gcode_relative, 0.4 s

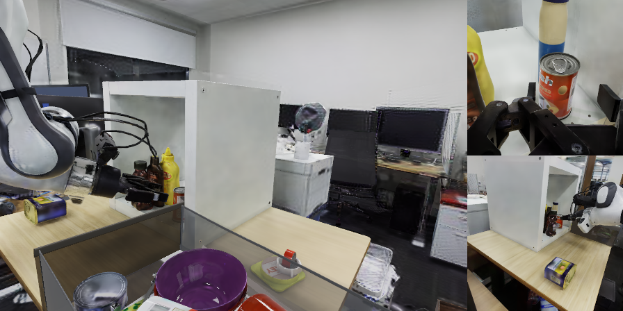R 565 -66 126, 85 -42 -32, -45 -89 -1, 68. Camera 140 -591 373, 80 56 -21, 58 -81 5

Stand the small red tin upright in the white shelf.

G91 G1 X0.0 Y-0.6 Z-1.6
